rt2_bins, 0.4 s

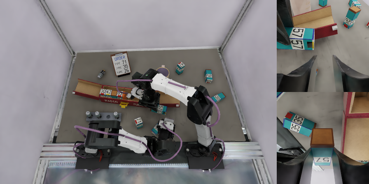R 215 -49 123, -12 -2 -99, 96 -28 -11, 35. L 135 -114 126, 95 -30 -10, -29 -95 11, 31. Camera -157 10 965, 49 4 -87, 0 -100 -5

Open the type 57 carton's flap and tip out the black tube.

0 128 128 128 127 128 127 188 128 127 128 128 128 128 172
